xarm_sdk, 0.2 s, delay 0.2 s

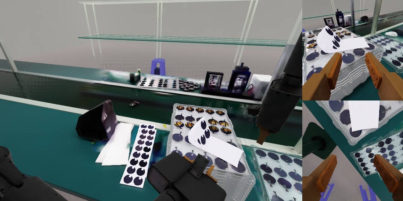R 543 -304 319, 0 0 -100, 65 -76 0, 46. L 510 -149 245, 68 -68 -26, -72 -69 -9, 29. Base. Head 0 29. Camera 263 -1 584, 87 -1 -49, -2 -100 0
right.set_servo_cartesian([543.1, -304.4, 319.2, -179.8, 0.1, 40.6])
right.set_gripper_position(542)
left.set_servo_cartesian([510.5, -148.6, 245.5, -161.2, -73.7, -64.5])
left.set_gripper_position(340)
base.move(0.0, 0.0, 0.0)
head.move(0.0, 29.1)

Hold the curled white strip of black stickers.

right.set_servo_cartesian([543.1, -304.4, 319.0, -179.7, 0.2, 40.6])
right.set_gripper_position(523)
left.set_servo_cartesian([510.5, -148.8, 245.3, -160.8, -73.7, -64.9])
left.set_gripper_position(324)
base.move(19.0, -6.3, 1.5)
